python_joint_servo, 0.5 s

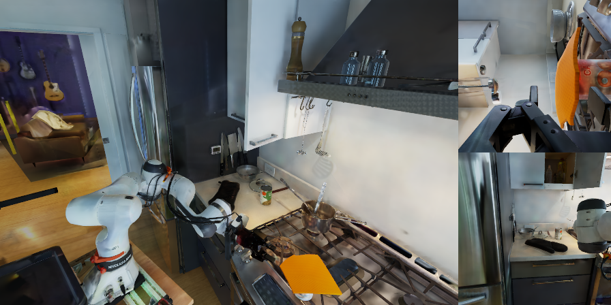R joints 44 95 -77 -131 -61 173 75, 392 -488 176, 0 -100 1, 2 -1 -100, 58. Camera -207 -775 867, 70 60 -38, 65 -76 0
arm.servo_j([0.772, 1.662, -1.342, -2.289, -1.067, 3.026, 1.314])
arm.gripper.move(0.058)

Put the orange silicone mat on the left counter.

arm.servo_j([0.594, 1.743, -1.338, -2.101, -1.180, 2.966, 1.462])
arm.gripper.move(0.054)
